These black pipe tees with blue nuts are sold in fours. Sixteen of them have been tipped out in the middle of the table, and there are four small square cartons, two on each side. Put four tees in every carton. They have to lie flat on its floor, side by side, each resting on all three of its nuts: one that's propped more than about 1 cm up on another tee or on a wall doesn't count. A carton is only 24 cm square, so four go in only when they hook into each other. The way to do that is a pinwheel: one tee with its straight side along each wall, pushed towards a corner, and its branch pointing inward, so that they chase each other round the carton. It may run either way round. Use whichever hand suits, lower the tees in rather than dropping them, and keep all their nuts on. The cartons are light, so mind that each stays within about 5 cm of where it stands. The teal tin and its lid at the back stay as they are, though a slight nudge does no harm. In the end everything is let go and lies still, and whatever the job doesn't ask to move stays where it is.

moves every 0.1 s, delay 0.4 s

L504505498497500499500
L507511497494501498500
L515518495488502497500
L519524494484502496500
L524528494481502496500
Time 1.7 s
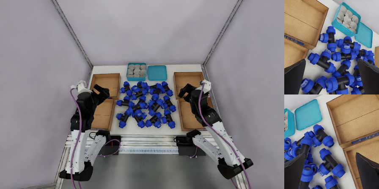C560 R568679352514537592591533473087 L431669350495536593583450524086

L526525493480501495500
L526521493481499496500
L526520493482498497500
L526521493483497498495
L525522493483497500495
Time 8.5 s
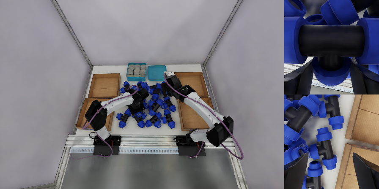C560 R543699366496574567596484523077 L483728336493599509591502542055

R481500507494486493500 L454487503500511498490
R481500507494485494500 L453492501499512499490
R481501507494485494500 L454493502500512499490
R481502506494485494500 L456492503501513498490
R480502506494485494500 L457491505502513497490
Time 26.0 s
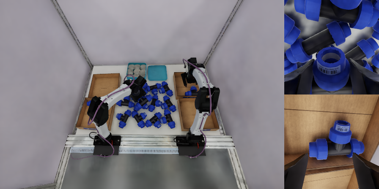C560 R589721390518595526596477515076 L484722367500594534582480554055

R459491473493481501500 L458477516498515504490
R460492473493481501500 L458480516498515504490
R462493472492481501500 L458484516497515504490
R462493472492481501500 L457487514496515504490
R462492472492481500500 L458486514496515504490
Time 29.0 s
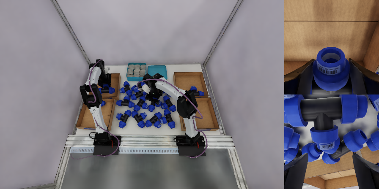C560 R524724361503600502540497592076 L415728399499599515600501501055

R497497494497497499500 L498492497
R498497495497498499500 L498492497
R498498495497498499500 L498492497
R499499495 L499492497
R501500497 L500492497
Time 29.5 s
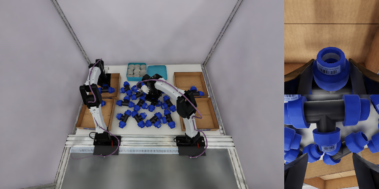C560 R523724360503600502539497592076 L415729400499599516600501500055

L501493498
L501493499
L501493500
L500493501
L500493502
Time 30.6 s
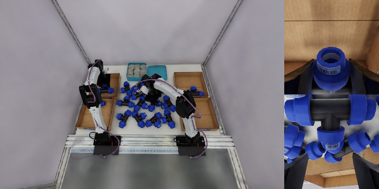C560 R523723358505600499536500593076 L414728399500599515600500500055

hold
hold
L500503499
L500503499
L500503499
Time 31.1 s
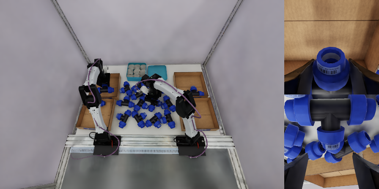C560 R523723358505600499536500593076 L414726399500599517600500500055

L500503499
L500503499
L500503499
L500503499
R498509503502500502500 L502507501501501500490
R497518505503499504500 L503512502503501500490
R498532504502499504500 L502522502503501500490
R501541500 L502528502504501501490
R501537500501500502500 L502528503504501501490
R501532501501500501500 L501528502504501501490
R501524501 L501523503504501501490
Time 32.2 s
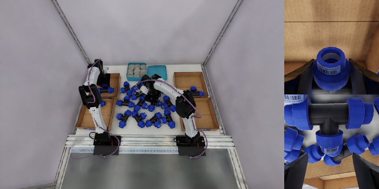C560 R522728359503600500536499593076 L414730398500599516600500500055

R504521498 L501519503504501501490
R505516496 L501513503504501501490
R506512496 L501510502503501500490
R505507497498500499460 L501506502
R504507497498500499460 L501502502
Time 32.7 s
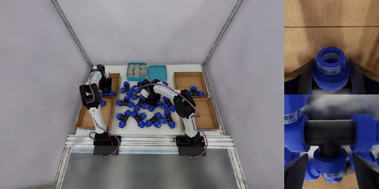C560 R522738359502600501535499594076 L414741396500599515600500500055

R505507497498500499460 L501502502
R504507497498500499460 L501502502
R504507497498500499460 L501502502
R504507497498500499460 L501501502
R504507497 L501502502
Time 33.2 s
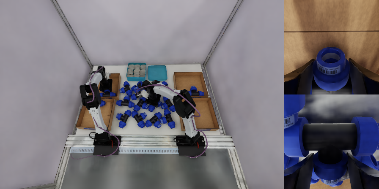C560 R522739359502600501535499594055 L414743396500599517600500500055

R504506497 L501502502
R506498495 L500502502
R509490493497500498490 L500502501
R512479491497500498490 L500502501500500500514
R514468489497500498490 L500502501500500500509
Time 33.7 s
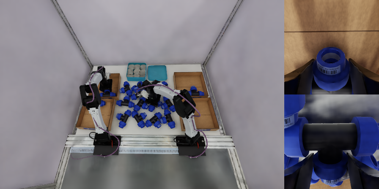C560 R522739359502600501535499594055 L415743396501598518600500499055

R515455490497501498490 L501497500499500500508
R514442491 L501492495
R515436503503505502490 L501482493496500500500
R518437513506509505490 L501472492496499500500
R526446520508514507490 L501460493496500500500
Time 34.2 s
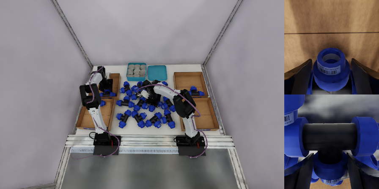C560 R523738358503600499535500594055 L414743397500598519600500499064

R532453525508517507490 L501452493
R532460527509518507490 L502450493
R530462527510519507490 L503450491497499500500
R528464528511519508490 L512459490497497499506
R527464529512519508490 L522468488497495499506
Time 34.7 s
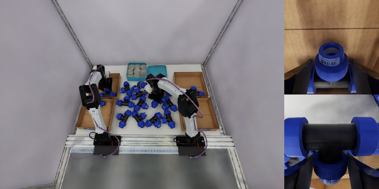C560 R530727362502600498543501590055 L414738397500598519600500499063

R527465532513519509490 L534478487497493498512
R527465534514520508490 L540483488498491498508
R526466536515520508490 L540486489498490498505
R525466536515520508490 L537488489498488498500
R525469537515520508490 L535491487497487498500
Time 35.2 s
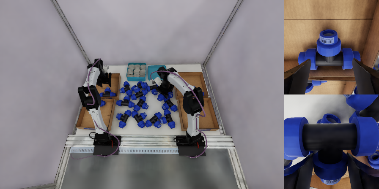C560 R546724373498600502565500576055 L419723398501598521600499500070

R525471537514520507490 L535493486497487498500
R526474538514520507490 L535494485496487499500
R526477539513520506490 L535494485496487499500
R526480539512520506490 L534494486497487499500
R527481539512520506490 L533494486497487499500
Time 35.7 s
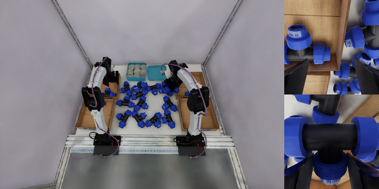C560 R558720382494599512580497560055 L434719397504597524600495506076

R527480540513520506490 L533493487498487499500
R527478540514520506490 L533493488498487500500
R528478542515520505490 L533493489498487500500
R528480543515520505490 L532493490498486500500
R527485544516520504490 L532493492498486499500
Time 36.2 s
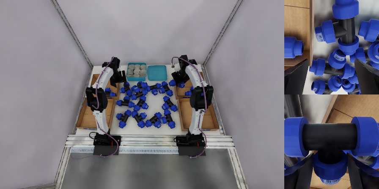C560 R572719395494597522593497536055 L451717395506597524598490516076

R525489542516519504490 L529494495499487499500
R517487534514515503490 L520496497499489500500
R513488531514512502490 L516502497498490501500
R510488529513510502490 L514504498498490502500
R510489528513509501490 L513506499498491502500
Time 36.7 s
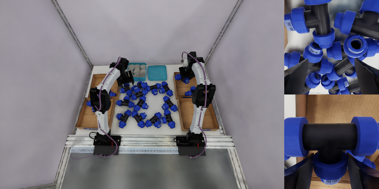C560 R585721406497595531599499514055 L467715391508596525596485525076

R510492525512508501490 L511507501498492502500
R508491521510506500490 L508508501498493502500
R505491517509505500490 L505509502498494503500
R502492513508504500490 L504511503498494503500
R502494511507504500490 L504512503498495503500
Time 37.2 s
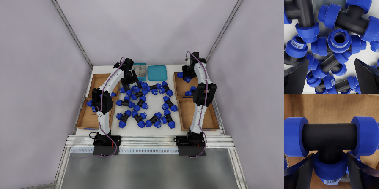C560 R589724411499593536600500503055 L474714390509596526593483532076

R503495510506504500490 L505513503498495503500
R504491511507504500490 L505513502498495503500
R504490512507504500490 L504514502498496503500
R503490511507504500490 L501514502497496504500
R502488511506503500490 L498514502497496504500
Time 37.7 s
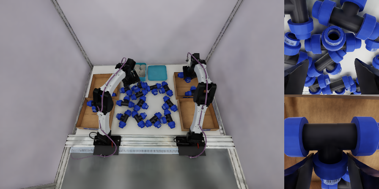C560 R590728412499593537600501500055 L477714389510596526592481534076

R501487511507503500490 L497514502497497505500
R501485511507503500490 L496513502497497505500
R501485511507503500490 L496513502497497505500
R501484510507502499490 L497511501497497504500
R501484510506502499490 L498505500498498503500
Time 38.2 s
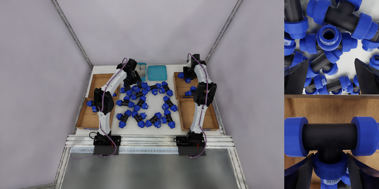C560 R591729412499593537600501499055 L479715389511596527591480536076

R501485508505501499490 L498499499
R501486505504501499490 L499496498
R500487505504500499490 L499498498
R500487505504500499490 L499499497
R500488504503500499490 L499499498
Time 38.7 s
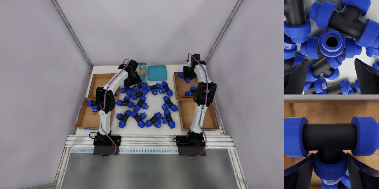C560 R591729414499592539600502497055 L478718390506597525591485539076

R500489503
R500491501
R500495499
R501497498
R501497498
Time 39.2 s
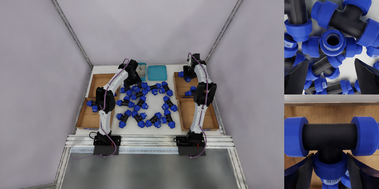C560 R591728415500591541600502497055 L478718390505597524591486539076

R501498498
R500498498
R500499497
R500500498
R500501498
R500502498
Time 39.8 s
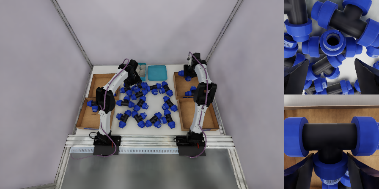C560 R592726416500590543600501497055 L478718390505597524591486539076

R500502499
hold
hold
hold
hold
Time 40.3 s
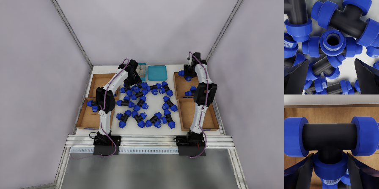C560 R592726415501591542600501497055 L478718390505597524591486539076

hold
L501498500
L501498500
R499506502 L505506503499502499494
R498509503 L508515506498503500494
R498520505 L509528507499503500500
R498530506 L510541509
R498539507 L509547507
R498547506 L507548504497502501500
R498545506 L506541504497501501500
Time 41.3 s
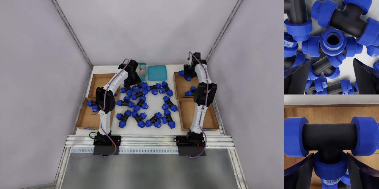C560 R592726415501591542600501497055 L478718390506597524591485538070

R498543507498500500490 L505534504497501501500
R498542504497499500490 L504527503497501501500
R498543501495499500490 L503523501497501501500
R497541498495499500490 L502520500497501501500
R497537498495499500490 L502519499496501501500
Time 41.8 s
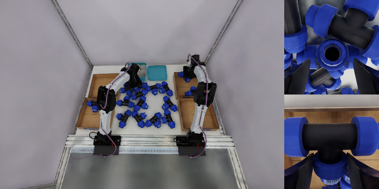C560 R592731417501590544600501497055 L480728390506597524592485537070

R497535497495499500490 L502518499496501501500
R497534496494499500490 L502518499496501501500
R497535496494499500490 L502516499497501501460
R497534496494499500490 L501510500498501501460
R497533496494500500490 L501502501500501500460
